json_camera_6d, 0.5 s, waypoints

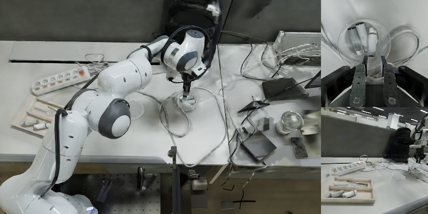R 124 -69 1182, -4 64 77, -12 76 -64, 26. Camera 1150, 1 -44 -90
{"arm": {"position": [0.124, -0.069, 1.182], "rotation": [0.992, 0.114, -0.046, -0.117, 0.760, -0.639], "gripper": 0.026}}

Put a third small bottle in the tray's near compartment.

{"arm": {"position": [0.133, -0.049, 1.214], "rotation": [0.991, 0.128, -0.047, -0.128, 0.757, -0.641], "gripper": 0.026}}
